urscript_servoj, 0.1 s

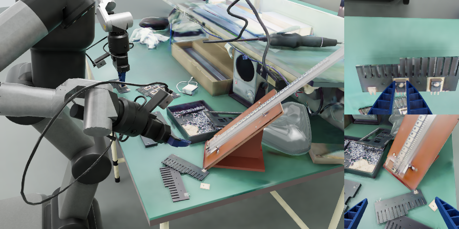R joints 49 -28 -13 -131 107 -31 42, 247 -313 151, 78 23 -58, 28 -96 0, 102. L joints -60 81 -98 -126 -127 -50 12, 212 276 62, 0 -1 -100, -6 100 -1, 16. Camera -38 -1056 705, 29 80 -52, 94 -35 0
servoj([0.8487, -0.4815, -0.2230, -2.2867, 1.8668, -0.5407, 0.7251]) # right
rq_move(0) # right
servoj([-1.0466, 1.4095, -1.7172, -2.2068, -2.2189, -0.8701, 0.2160]) # left
rq_move(216) # left

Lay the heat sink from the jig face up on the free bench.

servoj([-1.0116, 1.5739, -1.7708, -2.1321, -2.1387, -0.7102, 0.4135]) # left
rq_move(255) # left
